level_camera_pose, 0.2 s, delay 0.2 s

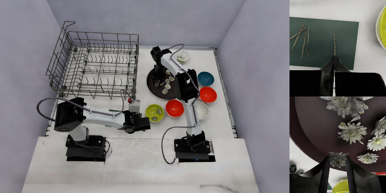R 105 931 593, 0 100 6, 97 1 -25, 30. L -46 928 324, 2 77 63, 100 2 -5, 0. Camera 976, 2 88 47, 100 -2 0
R526733398500600506597501475030 L488732331502577563600502495000

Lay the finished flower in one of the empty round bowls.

R523712393495598517600506495023 L492725331528579555595488470000
